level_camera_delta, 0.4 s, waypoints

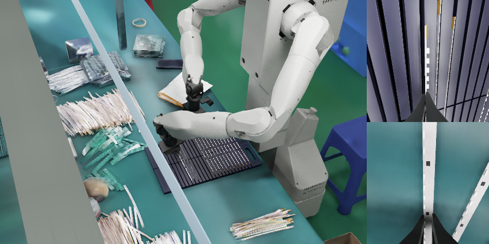R 48 1543 1662, -1 100 0, 55 1 -84, 8. L -26 1525 1432, 30 95 13, 88 -33 34, 1. Camera 1556, 0 68 73, 100 0 0

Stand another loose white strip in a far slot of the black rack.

R502500499499500499494 L502503502492500520499
